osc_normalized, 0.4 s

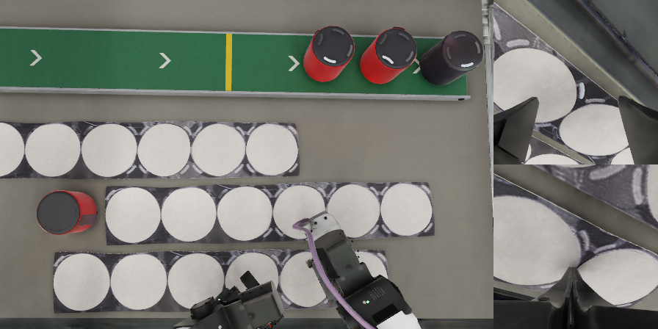R 166 -215 16, 14 5 -99, 45 -89 2, 0. L 116 -16 33, -23 -24 -94, -68 73 -2, 91. Camera 303 -12 878, 10 -3 -99, 1 -100 3

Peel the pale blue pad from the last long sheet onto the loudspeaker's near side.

[0.000, 0.000, 0.002, 0.000, 0.000, 0.000, 1.00, 0.003, -0.013, 0.001, -0.003, -0.007, 0.000, -1.00]
